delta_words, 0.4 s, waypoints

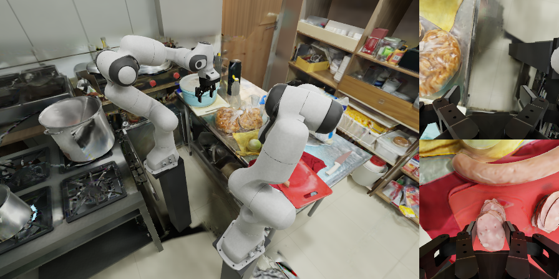R 395 912 812, 0 100 0, 100 0 4, 41. L -24 662 1103, 0 100 -1, -74 -1 -67, 85. Camera 976, 0 67 74, 100 0 0

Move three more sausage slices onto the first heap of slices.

R down 3 away 4 ccw 1 open 1
